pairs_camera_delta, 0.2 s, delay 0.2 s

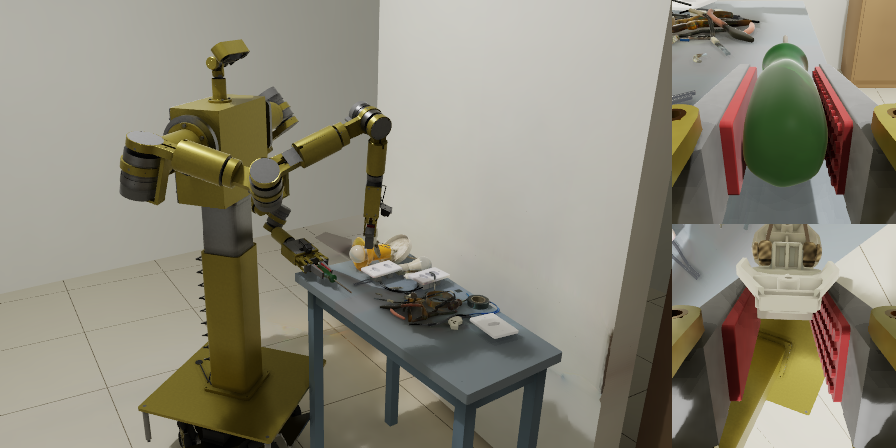R 92 45 1719, -4 81 58, -12 57 -81, 23. L -37 155 2002, 57 40 -72, -82 20 -53, 24. Camera 873, 0 -94 -34

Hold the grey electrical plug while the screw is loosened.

R: position x=+0 y=+0 z=+0 grip=-23 | L: position x=-1 y=+5 z=+3 rotation rx=+0.2 ry=-0.6 rz=+0.3 grip=-24
